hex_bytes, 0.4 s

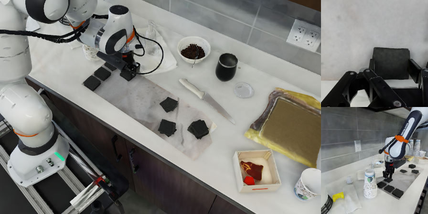R -147 1026 889, 0 100 0, -79 0 61, 54. Camera 1043, 0 82 57, 100 0 0

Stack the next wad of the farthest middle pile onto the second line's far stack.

7FF7F37DB80080080024C
